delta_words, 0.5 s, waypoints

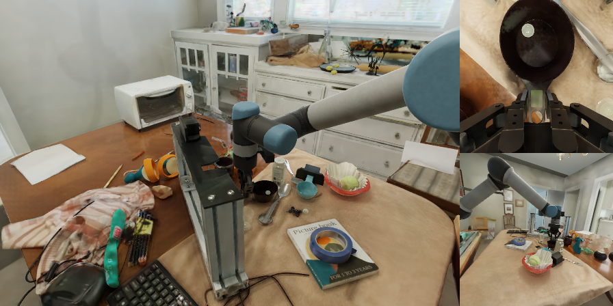R 35 553 672, -1 100 0, 22 1 -98, 21. Camera 594, -1 52 86, 100 3 0

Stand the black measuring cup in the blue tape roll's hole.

R right 16 up 45 near 37 ccw 7 close 21
